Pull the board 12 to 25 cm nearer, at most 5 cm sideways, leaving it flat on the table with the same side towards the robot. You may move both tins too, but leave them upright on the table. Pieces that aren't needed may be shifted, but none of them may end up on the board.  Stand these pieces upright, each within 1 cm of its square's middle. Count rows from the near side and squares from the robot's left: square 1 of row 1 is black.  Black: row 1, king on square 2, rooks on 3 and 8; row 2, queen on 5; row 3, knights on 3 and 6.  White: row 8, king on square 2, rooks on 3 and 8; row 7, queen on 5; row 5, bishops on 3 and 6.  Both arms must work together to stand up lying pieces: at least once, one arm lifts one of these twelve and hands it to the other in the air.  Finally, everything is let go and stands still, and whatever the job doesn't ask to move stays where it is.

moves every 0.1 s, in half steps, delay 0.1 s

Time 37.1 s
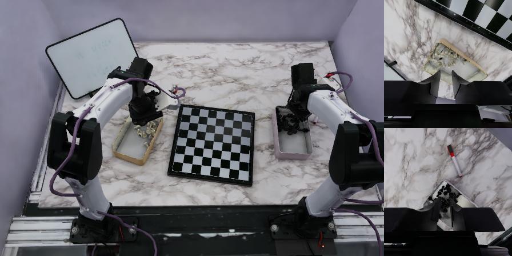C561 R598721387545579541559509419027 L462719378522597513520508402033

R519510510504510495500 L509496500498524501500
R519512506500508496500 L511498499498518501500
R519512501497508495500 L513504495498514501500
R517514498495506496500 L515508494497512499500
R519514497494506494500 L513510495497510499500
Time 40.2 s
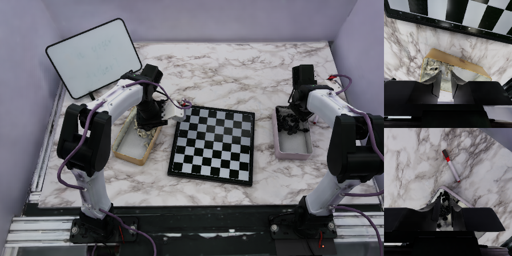C561 R602726387549579537554505416027 L466728375520598502505501400026

R501512497496502500500 L501512502
R499512498 L500516500496500502500
R499510498 L501512502
R499512498496500500500 L499508503
R499516498 L500500504
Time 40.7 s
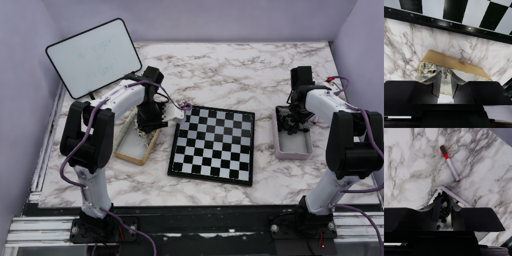C561 R602728387549580534554503416027 L465731375519598499505498400026

R499518498493500499500 L500496504
R499514498 L500496504
R499508498 L501496506
L501496506502500499474
R498496501 L500496504502500499474
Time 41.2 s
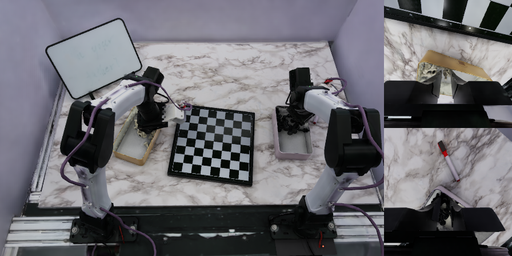C561 R602731386549581532554500416027 L465731375519598499505498400016

R498496501 L500496504502500499484
R498496501 L500496504502500499490
R498496501 L500498504502500499490
L500496504502500499490
R500496500500500500473 L500496504
R499498498500500500473 L500498504
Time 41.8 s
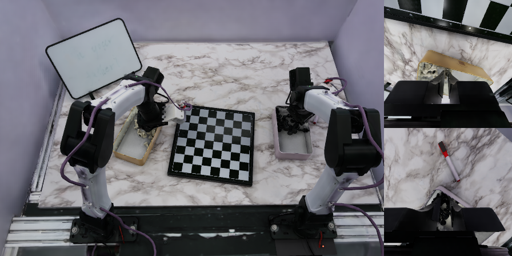C561 R602731387549581532554501416016 L465731375519598499505498400010

R501500497500500500484 L502498504
R500500496498500501491 L502498504
R501500497498500501491 L500498504
R501500497500500500491 L502498504
L501498502
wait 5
R497480499504500500491 L499478503506498499490
R495460498512500501491 L497458504512498496490
R488428499521498500491 L492426506523496492490
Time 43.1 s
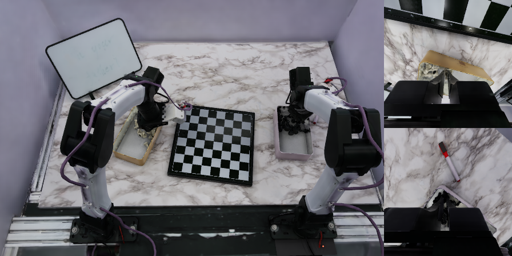C561 R602731387549581532554501416010 L466730375519598499505498400010

R482402500530496502491 L488396507531496490490
R475392495533494503491 L493386504533494489490
R466398491532492501491 L497396499528494489490
R449438468517490502491 L527442490512494496490
R441474448504490503491 L556476486497494499490
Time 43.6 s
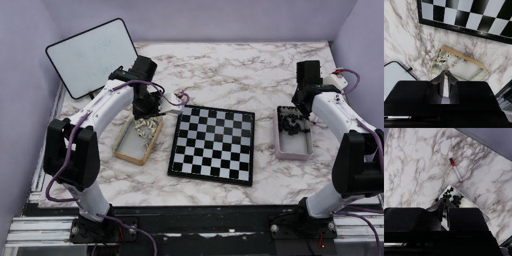C561 R599711388548573550556518419010 L466712377526595519506518402010

R434502431495490503491 L581494486490494503490
R453514441492496502491 L568500491490496503490
R453512441492496502491 L561514490488492507490
R452510439494498501491 L556518491487490509490
R439512428492496502491 L570516492487490509490
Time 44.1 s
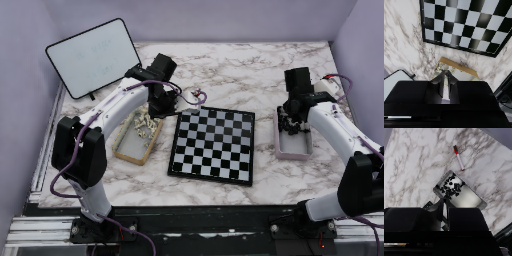C561 R588708379543573553562518424010 L480710376528595515505515401010

R454510439494498501491 L559514491491492509490
R458512438494498501491 L558518490491492509490
R459518436493500499491 L554520491491490509490
R446522424491496500491 L569522497491490509490
R456516439493498499491 L556522495491492509490
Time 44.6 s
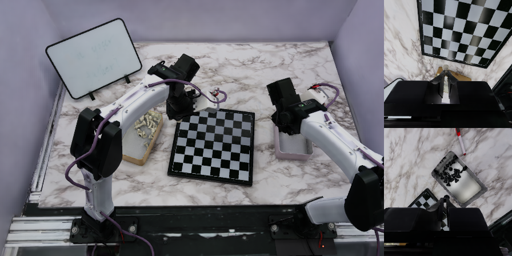C561 R575709368538576553567517428010 L496712375528596510505509401010

R463518438493500499491 L552528491491492509490
R462518437493502499491 L547530491492492511490
R452522426490498498491 L560532493491492509490
R464520437493500499491 L548528493494494510490
R469522437492502498491 L528532489496496509490
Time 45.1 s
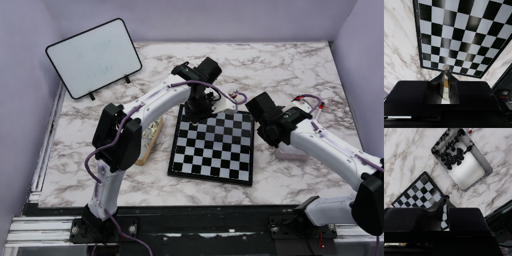C561 R565711358534578553571515431010 L508716375527596506505504400010

R468524435494502497491 L507532487498496508490
R456526426492498498491 L502532490499496507490
R468526440494500497491 L502532492500496509490
R478530446493502495491 L500532491500498509490
R483534450492504493491 L497528495500498509490
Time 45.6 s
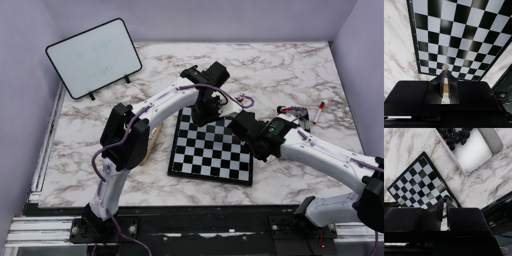C561 R554713348529580553574517435010 L512719373526596504505503400010

R480534450491502491491 L494526497500496509490
R484532452491500491491 L490526498500496509490
R490528460492502493491 L489526497498496510490
R497520470494504494491 L492524498500498509490
R500524475494502494491 L495516498498498505490
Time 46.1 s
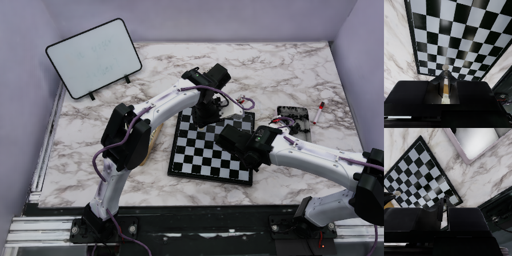C561 R548716341528581552575515436010 L512721373524597504506503400010

R504528478494500494491 L496508497
R505530479494498494491
R503534480494498494491
R500532482494496494491
R496532484495496496491 L500496500
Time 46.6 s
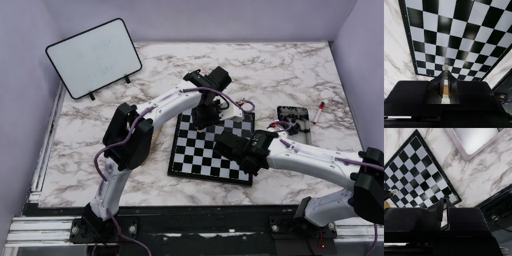C561 R548718339529581551576513436010 L511722372522597504506502400010

R500528487 L500496500
R501522488 L500496500
R503518489 L500496500
R503516489
R503516489495500496491
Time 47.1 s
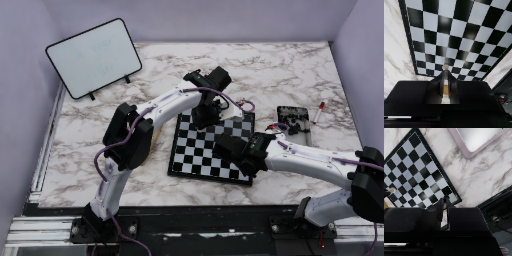C561 R547720339528581551577513437010 L511722372522597504506502400010

R503518489495500496491
R504516491
R505512493
R500504496
hold
hold
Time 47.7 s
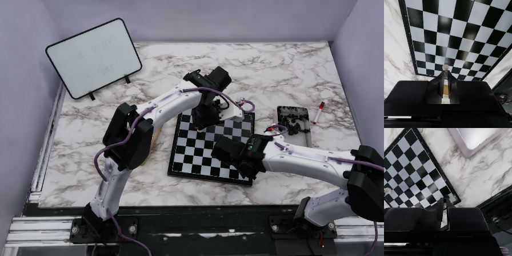C561 R548722338529581550577511437010 L511722372522597504506502400010

hold
hold
hold
hold
hold
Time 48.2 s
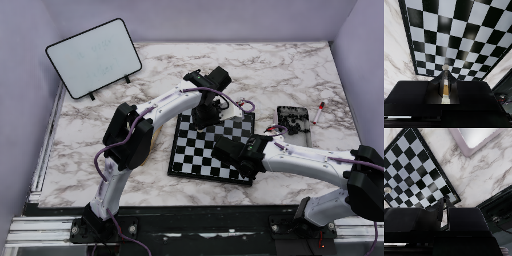C561 R547722338529582550577511437010 L511722372522597504506502400010

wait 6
R499502498499498498491 L503502496
R495504496498496496491 L505504493498502501491
R494508492497494495491 L506508490
R491510491497494495491 L509512486497504504491
R491508491497494495491 L509516484497504504491
R491508491497494495491 L511520483496506505491
R492508493497494495491 L508526485496504505491
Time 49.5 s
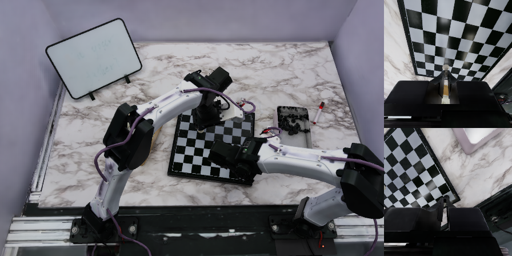C561 R546724336530582549579507440010 L512722372522597503505502400010

R493508495497496495491 L502532487495502507491
R495504498 L500532491495502507491
R497504499500498496491 L499538489493502508491
R497506499498498496491 L499544489491502509491
R497504499 L499544489491502509491
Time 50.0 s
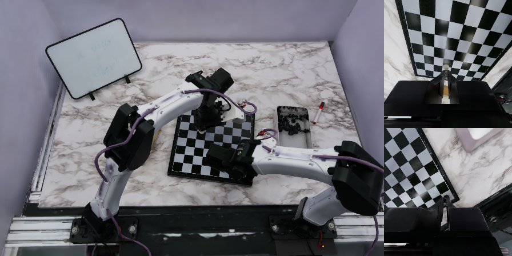C561 R546726335532581548581503441010 L513723371522597503505502400010

R498506501497500495491 L499542489493502508491
R498508501497500495491 L500534491495502507491
R498506501 L500530491494502506491
L500530491494502506491
L500528491494502506491
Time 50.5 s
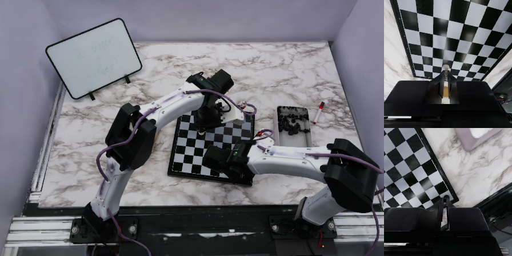C561 R546728334535581547581499442010 L512725371521598502505501400010

L500528491496502505491
L501520493
L502510495
hold
L504500503
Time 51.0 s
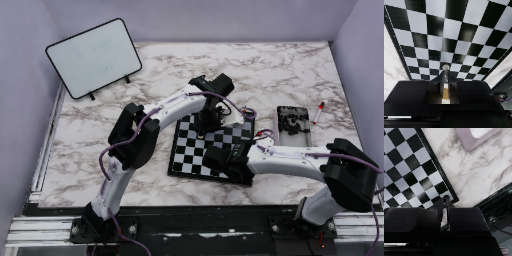C561 R546728334535581547581499442010 L512728369518598499504498400010

hold
L504500503
hold
hold
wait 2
L496500500
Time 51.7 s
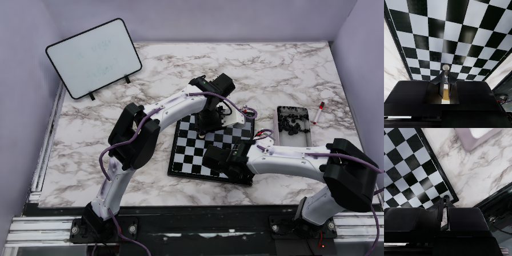C561 R546728334535581547581498442010 L513728370519598500503499400010

L496500500
R498500501501500502514 L496500500499498503514
R498500501501500502511 L496500500499500503514
R498500501501500502510 L497500499499500503512
hold
R504498498 L497496499
R506498499 L498494501
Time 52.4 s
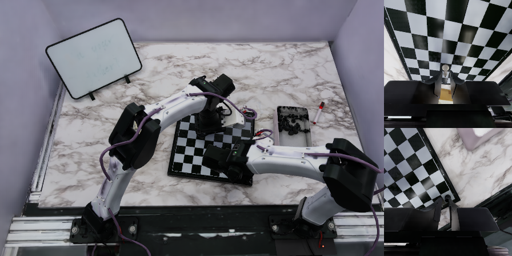C561 R545728335534581547581500441021 L513729369519598499503499400022

R506498499 L499494503
R504498500 L502494504
R504498498 L503494505
R504498498 L503494505
R504498498 L504494507
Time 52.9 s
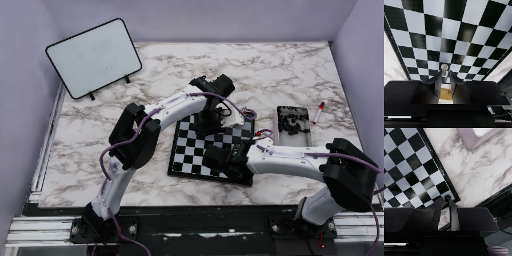C561 R545728335534581547581500441021 L512729369518598498503498400022

R504498498 L503496505
R504484500505500504500 L502478504504500495500
R504470500508500511500 L499462503508500494500
R503448501512500523500 L499432503514498488500
R505432502517498532500 L499402503518496483500
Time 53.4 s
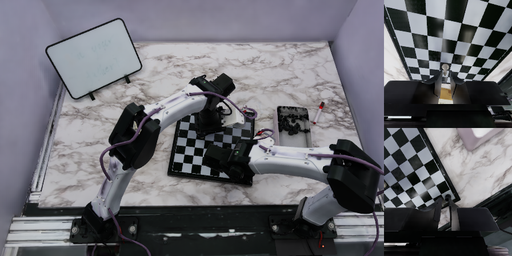C561 R545726335531582549581504441021 L513728369519598499503498400022

R532444517509492522505 L493404504520482482500
R556462533500486509505 L485424501517470484500
R561486538495484498500 L479458500510466490500
R561500542489476492505 L478486501506464494500
R553504544487468493505 L478496505504460495500
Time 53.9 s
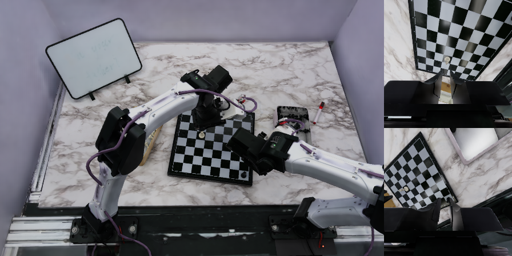C561 R553715340521582553580517442026 L512716370525597509513506401022

R552502551487464493500 L479490507506458494500
R553502558488462495500 L480480509510456493500
R550502560488458495500 L481474510511456492500
R548504561489458497500 L479472511513456491500
R548506565492458498500 L477476512511456492500
